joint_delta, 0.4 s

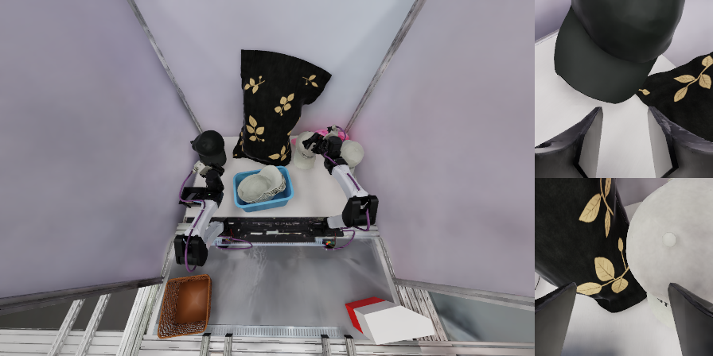R joints 5 82 65 1 -10 30, 449 -213 274, 93 28 -26, 11 -85 -52, 83. L joints -4 50 28 15 -32 -32, 327 356 220, 88 46 -13, 46 -75 48, 41. Camera -166 17 955, 49 3 -87, 1 -100 -3

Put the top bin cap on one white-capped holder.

L439397490438549684479
